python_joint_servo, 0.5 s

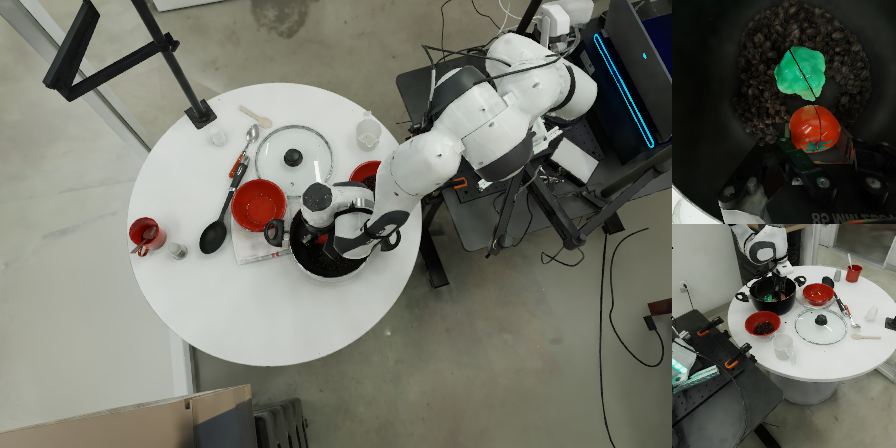R joints 35 47 -23 -116 39 156 43, 560 84 40, 0 -1 -100, 87 50 -1, 55. Camera 626 450 1430, -8 -26 -96, -95 31 0
arm.servo_j([0.605, 0.812, -0.393, -2.027, 0.674, 2.715, 0.755])
arm.gripper.move(0.055)

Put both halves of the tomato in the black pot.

arm.servo_j([0.609, 0.802, -0.396, -2.037, 0.673, 2.712, 0.757])
arm.gripper.move(0.015)
